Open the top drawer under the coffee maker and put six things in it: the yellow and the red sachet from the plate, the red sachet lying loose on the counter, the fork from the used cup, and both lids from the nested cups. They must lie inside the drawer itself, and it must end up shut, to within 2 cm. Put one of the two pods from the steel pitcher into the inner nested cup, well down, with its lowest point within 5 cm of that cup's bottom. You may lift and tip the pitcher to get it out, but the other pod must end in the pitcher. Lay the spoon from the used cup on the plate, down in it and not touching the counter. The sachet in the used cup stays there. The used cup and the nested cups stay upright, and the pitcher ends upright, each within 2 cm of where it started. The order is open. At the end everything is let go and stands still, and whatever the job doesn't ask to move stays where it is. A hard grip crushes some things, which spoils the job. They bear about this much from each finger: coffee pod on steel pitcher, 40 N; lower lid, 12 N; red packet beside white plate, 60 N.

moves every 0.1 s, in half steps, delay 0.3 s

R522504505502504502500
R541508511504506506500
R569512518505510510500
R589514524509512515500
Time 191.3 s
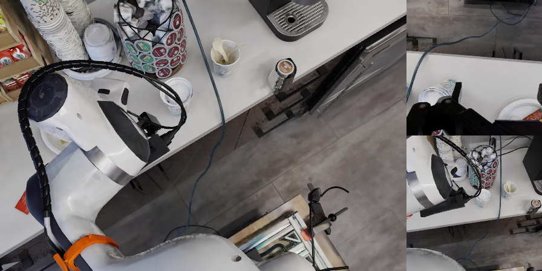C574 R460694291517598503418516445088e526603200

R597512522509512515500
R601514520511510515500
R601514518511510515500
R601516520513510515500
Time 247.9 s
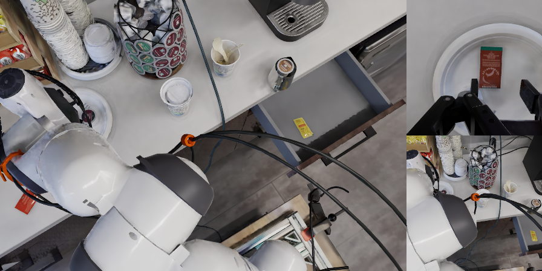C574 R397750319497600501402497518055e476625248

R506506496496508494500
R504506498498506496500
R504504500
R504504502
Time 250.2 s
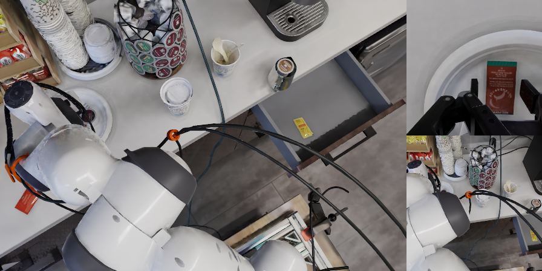C574 R398766317502600499402502519055e470634253

R492512505504494504500
R494514504502494504500
R494514504502494504500
R494512506502494504500
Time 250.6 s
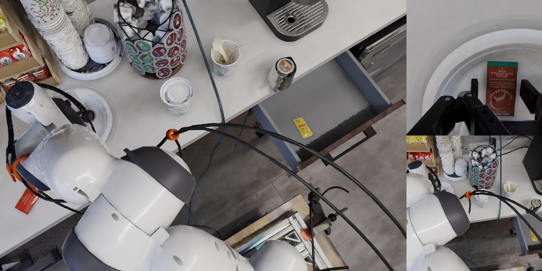C574 R398768317502600499402502519055e469634253

R494512506502494504500
R494510506502494504500
R494508506502494504500
R494506506502494504500
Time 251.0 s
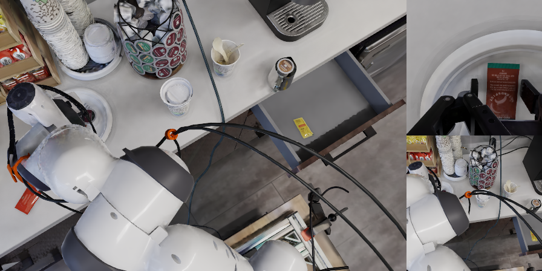C574 R398769317502600499402502519055e469635253

R494504504502494504500
R494504504502494504500
R494504504502494504500
R496504504502494504500
R498504502
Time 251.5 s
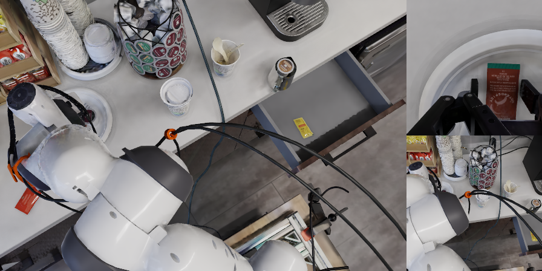C574 R398770318502600499402502518055e469636254

R500504500
R502504498
R502504496
R502504496
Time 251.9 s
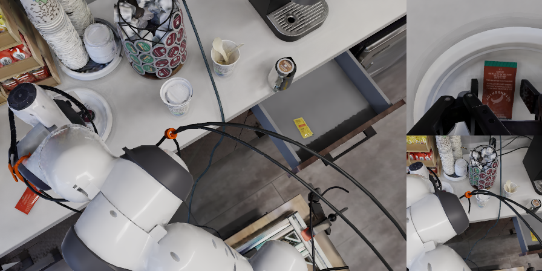C574 R397770318501600500401501516055e469636254

R502504496
R502502496
R502502496
R502502496
R502502496500502500460
R502502496500502500460
R504504494500500500460
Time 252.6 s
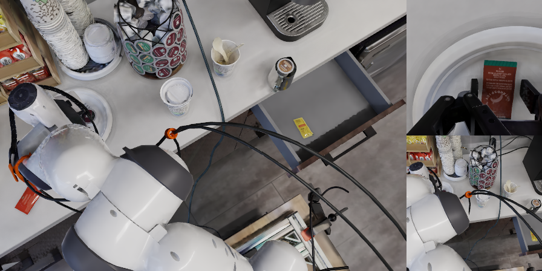C574 R397770319500600500401500516055e469636254

R506506494498500498460
R506508494498500498463
R506508494498500498463
R506508494498500498463
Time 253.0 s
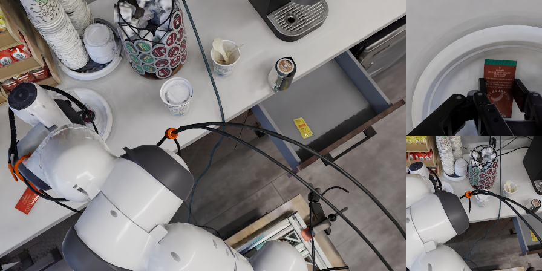C574 R396769319500600500401499516037e469636254

R506508494
R506508494
R506508494
R506508494
R506484494
R506462494
R506438494
R506416494
R506420492
R508434493
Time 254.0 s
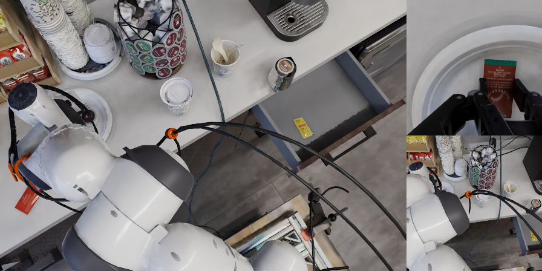C574 R396769319499600500401499516036e469635253

R510454493
R512470493
R510476495
R508478497
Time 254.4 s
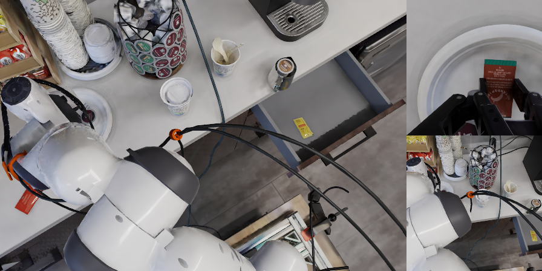C574 R396762319499600500401499516036e471632252

R506480498
R504486500
R504494502
R504502502
